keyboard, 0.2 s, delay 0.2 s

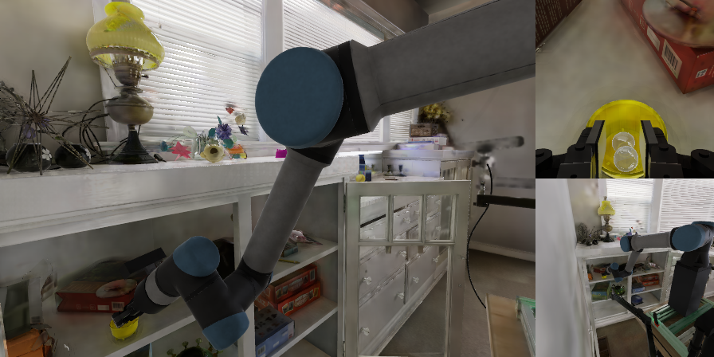R -330 370 556, -70 63 33, 43 0 90, 24. Camera 421, 0 11 99, 100 2 0

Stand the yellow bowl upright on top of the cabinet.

> d6 r14 s3
